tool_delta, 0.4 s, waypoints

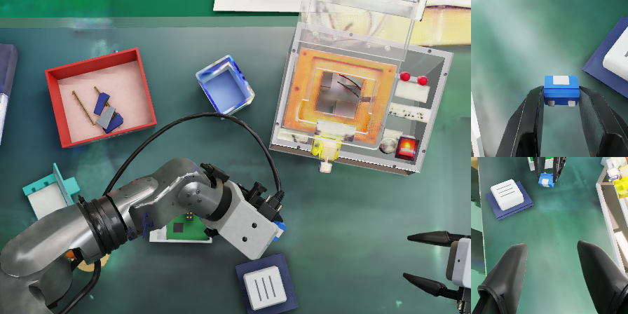R 225 724 -13, -80 57 19, 23 0 97, 40. L 58 807 26, 68 68 -27, -56 25 -79, 26. Camera 859, 1 99 15, 100 -1 0

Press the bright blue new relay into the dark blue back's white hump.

R500500500500500500499 L481483524515519453474
